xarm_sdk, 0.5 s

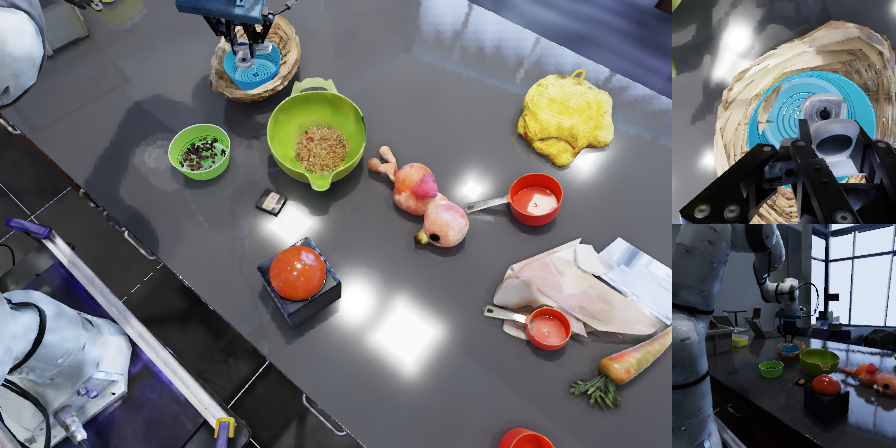R 590 158 119, -3 5 -100, -48 88 5, 32. Camera 172 -426 723, 34 29 -89, 63 -77 -1
arm.set_servo_cartesian([590.2, 157.9, 119.1, 176.9, -0.1, -151.6])
arm.set_gripper_position(313)

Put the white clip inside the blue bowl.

arm.set_servo_cartesian([593.4, 158.0, 115.2, 177.2, 0.0, -152.0])
arm.set_gripper_position(0)
